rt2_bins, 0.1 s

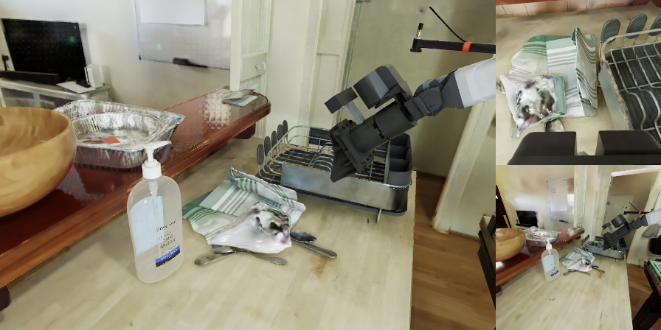R 410 -78 151, 69 -12 -71, -15 -99 2, 0. Camera 325 557 474, 38 -81 -44, -90 -44 4

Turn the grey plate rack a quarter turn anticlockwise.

0 125 140 114 129 132 123 255
